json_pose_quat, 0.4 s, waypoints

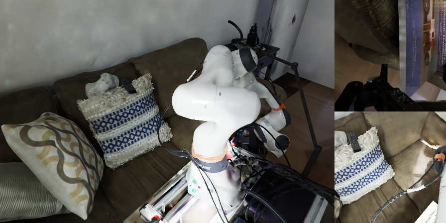R 617 16 213, 60 45 -66, 51 41 75, 70. Camera -522 -296 1158, 60 56 -57, 69 -73 0
{"arm": {"position": [0.617, 0.016, 0.213], "rotation": [0.190, 0.400, 0.818, 0.369], "gripper": 0.070}}

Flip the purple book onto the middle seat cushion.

{"arm": {"position": [0.626, 0.008, 0.213], "rotation": [0.199, 0.398, 0.815, 0.371]}}
